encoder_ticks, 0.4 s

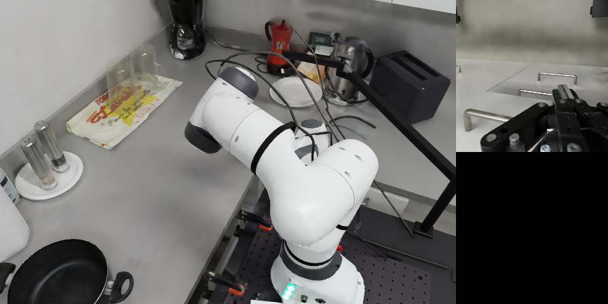R joints -19 83 -44 -118 85 146 -31, 1 -434 -85, -32 6 -95, 95 -2 -32, 0. Camera -7 456 984, 29 -64 -71, -91 -41 0
1836,2996,1549,704,3017,3704,1695,0

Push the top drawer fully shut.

1765,3004,1600,744,3215,3841,1448,0
